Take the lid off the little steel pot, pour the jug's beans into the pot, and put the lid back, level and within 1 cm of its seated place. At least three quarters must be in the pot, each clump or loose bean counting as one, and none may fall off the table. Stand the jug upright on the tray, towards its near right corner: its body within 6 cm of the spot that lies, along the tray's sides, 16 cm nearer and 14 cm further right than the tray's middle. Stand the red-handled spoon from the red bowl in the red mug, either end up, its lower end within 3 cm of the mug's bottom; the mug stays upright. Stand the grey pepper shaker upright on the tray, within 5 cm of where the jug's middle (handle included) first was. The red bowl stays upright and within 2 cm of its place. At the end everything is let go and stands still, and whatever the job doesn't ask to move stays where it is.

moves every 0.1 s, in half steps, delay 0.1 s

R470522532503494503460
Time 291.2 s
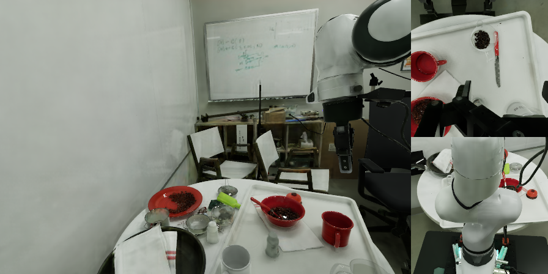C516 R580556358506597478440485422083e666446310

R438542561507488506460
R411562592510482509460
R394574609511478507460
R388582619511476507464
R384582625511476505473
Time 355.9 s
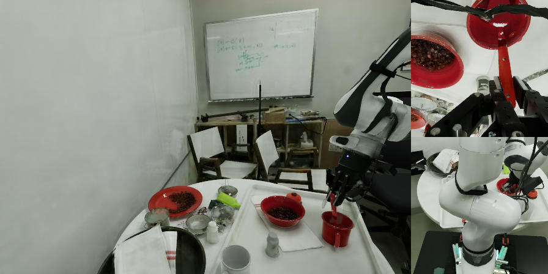C516 R594599390455588488525500403017e650451332

R488510507
R495510505
R499506504
R503502505
R503498503
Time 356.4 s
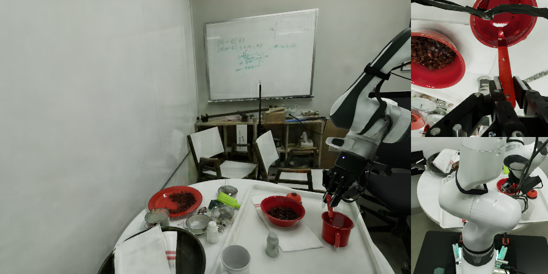C516 R592600390455589488526500403017e649452333

R502496500
R500496498
R501496496
R501496496
R501496496
R501496496
R501496496
R501496496
R501496496
R501496496
R501496496
R501496496
R501498496
R501498496
R501498496
hold
R500500498500500500530
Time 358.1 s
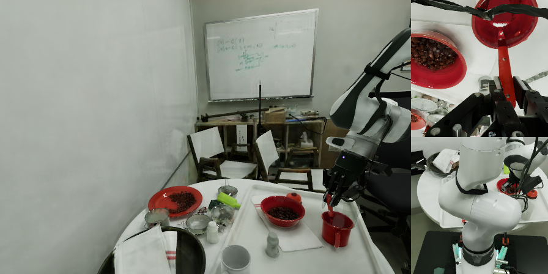C516 R592600391455589488525500403017e649452333

R500500500500500500530
R500500500500500500530
R500500500500500500521
R500500500500500500512
hold
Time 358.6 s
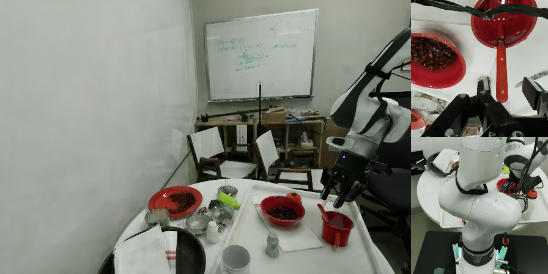C516 R592600391455589488525500403044e649452333

hold
hold
hold
R508464502500502498518
R513426505499504496518
R484426500498516483516
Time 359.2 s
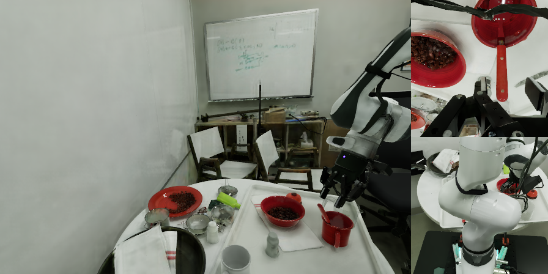C516 R593599391456589488526500403052e650451332

R452438493499530471507
R420472483499538461500
R406502480500540457500
R420516489502532466500
R416528501502534466500
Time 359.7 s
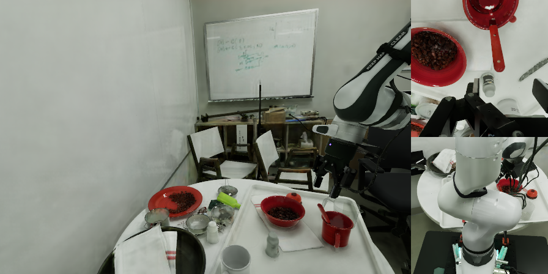C516 R584589388472596492512495401064e652449325

R409536509500540463500
R396542513499544459500
R382546505498546454500
R375552506498546454500
R373558509499546452500
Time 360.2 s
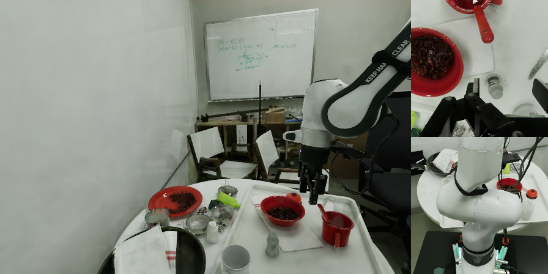C516 R569591384494600495489495401064e642453329

R378580512500540457500
R381602517500536463500
R395624518502526474500
R409638520502518482500
R438610520503512486500
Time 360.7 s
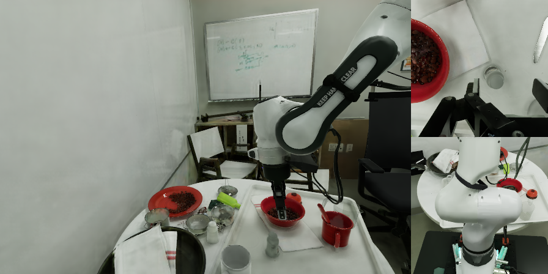C516 R550602381514599493469497405064e622465336

R460574519502508490500
R475538521503506495500
R484516517503506495500
R489510514503506497500
R491512510503504497500
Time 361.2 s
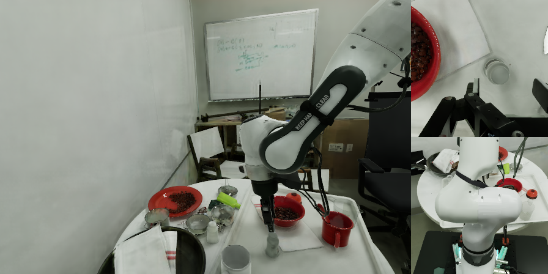C516 R545612383517598492467498406064e613474340

R492516506
R495516503
R498512501
R498506500
hold
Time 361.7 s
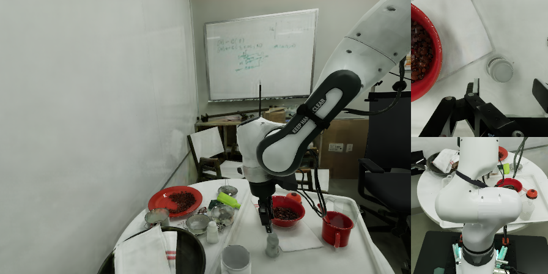C516 R544614384518598493465500406064e612476341

R500496500
R500494498
R502496499
R502496499
R502496499
R502496499
R502496499
R502496499
R502496499
R502496499
R502496499
R502496499
R502498499
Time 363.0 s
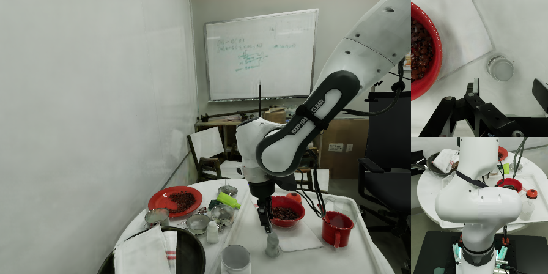C516 R543614384518598493465500406064e612476341

hold
R503500497
R503500497
R507524496
R512548495
R512570493
R509586496
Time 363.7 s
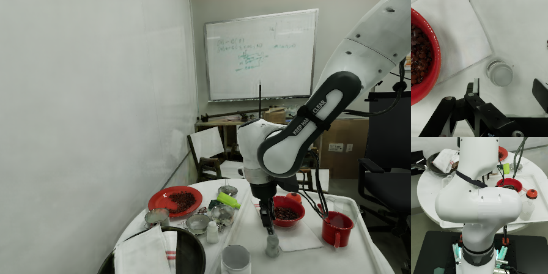C516 R545616383519598492465499406064e612476341

R504586501
R499580504
R494558507
R489538510
R487522511
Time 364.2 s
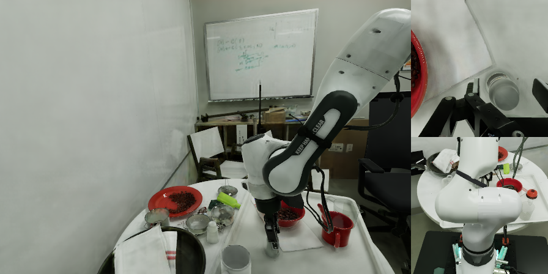C516 R548627381520598492465499406064e609480343

R485516513
R487514513
R487514513
R489514512
R492514508
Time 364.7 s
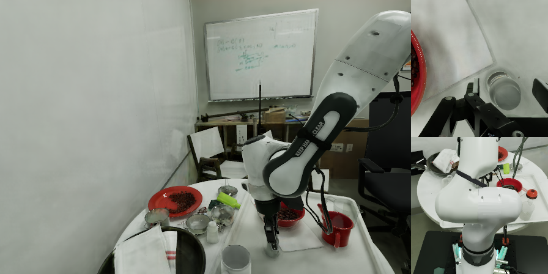C516 R547627382518598493465499406064e609481343

R494512507
R497506505
R497502503
hold
hold
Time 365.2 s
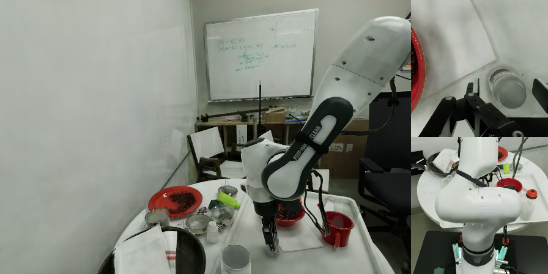C516 R546629383518598493465500406064e608483344

R502496499
R502498499
R503498497
R503498497
R503498497
R503498497
R503498497
R503498497
R503498497
R503498497
R503498497
R503498497
R503498497500500498460
R503496497500500498460
R502496499500500500460
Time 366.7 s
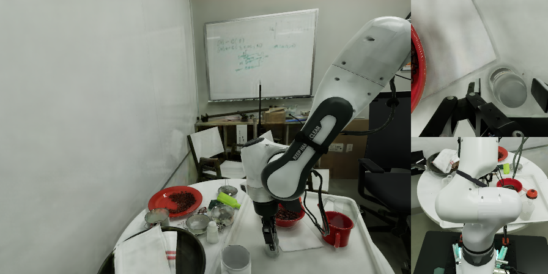C516 R546629383518598493465500406057e608483344

R500496498500500500460
R500496498500502500460
R500496498500502500463
R500496498500502500464
R500496498500502500464
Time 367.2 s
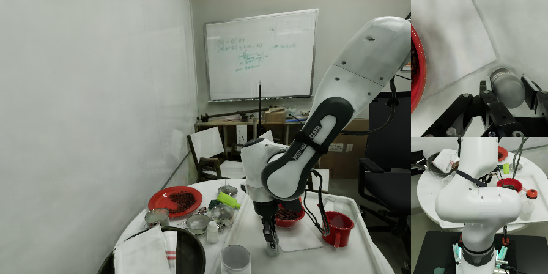C516 R546629383518598493465500406036e608483344

hold
hold
hold
R503460497
R506420493
R537410466
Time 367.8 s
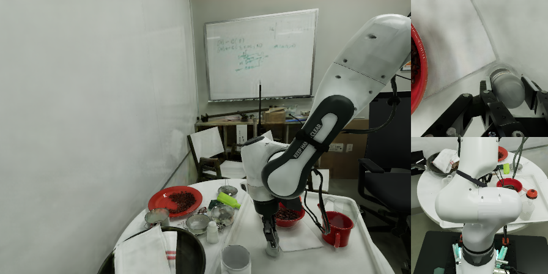C516 R547627383518598493465500406036e609481343

R566414438
R600444406
R619470388500504500490
R624488383501506502490
R626494386503506505490
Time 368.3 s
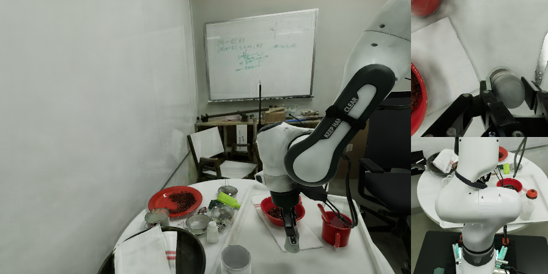C516 R560616371520598492465499406036e619467336

R623494389503506505490
R618492390505506505490
R603510401504506507490
R589528412504506507490
R556550443503506507490
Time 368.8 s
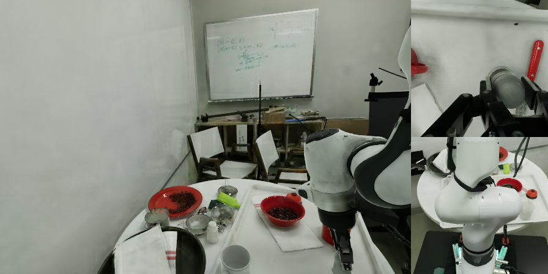C516 R583618350521597492464500407036e628458328

R526564469503506507490
R500562492503506507490
R485560501501504504490
R481546504
R478534507
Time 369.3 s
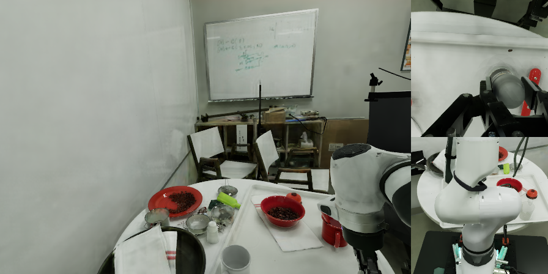C516 R592625344519598492463500407036e626459328

R473522508
R473516510503504505490
R473516508503504505490
R475516509503504505490
R480514506
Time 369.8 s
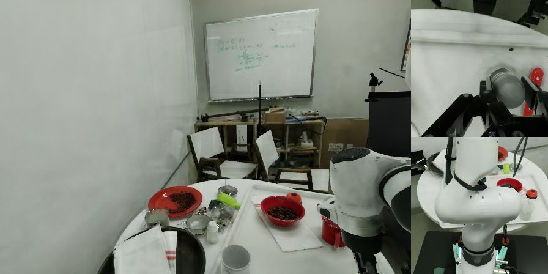C516 R591627344519598492463500407036e624461329

R486512505
R493508503
R497504503
hold
R503496503
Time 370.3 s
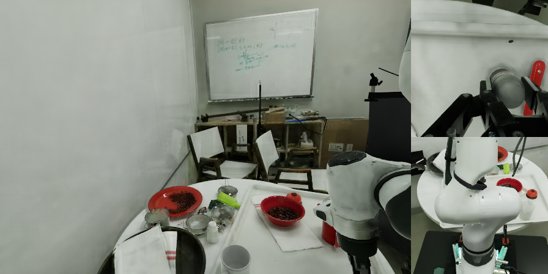C516 R588629344518598493462500408036e622463330

R504496501
R502496500
R502496499
R502496499
R502496499
R502496499
R502496499
R502496499
R502496499
R502496499
R502496500
R502496500
R502496500
hold
